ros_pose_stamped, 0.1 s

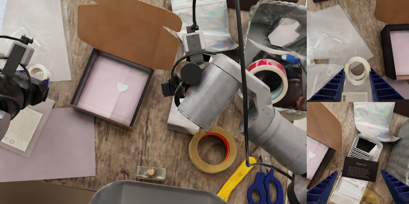R 412 -75 126, 37 9 -93, 30 -95 3, 98. L 381 297 87, 56 -14 -82, -26 -97 0, 49. Camera 141 -13 1136, 20 3 -98, 13 -99 0
right_pose: {position: {x: 0.4119, y: -0.0751, z: 0.1262}, orientation: {x: -0.970, y: -0.151, z: -0.192, w: 0.017}}
right_gripper: {position: 0.0976}
left_pose: {position: {x: 0.3812, y: 0.2970, z: 0.0866}, orientation: {x: 0.945, y: -0.125, z: 0.299, w: 0.037}}
left_gripper: {position: 0.0487}

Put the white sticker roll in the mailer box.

right_pose: {position: {x: 0.4172, y: -0.0773, z: 0.1250}, orientation: {x: -0.972, y: -0.048, z: -0.231, w: 0.011}}
right_gripper: {position: 0.1031}
left_pose: {position: {x: 0.3814, y: 0.2969, z: 0.0868}, orientation: {x: 0.945, y: -0.125, z: 0.299, w: 0.037}}
left_gripper: {position: 0.0449}
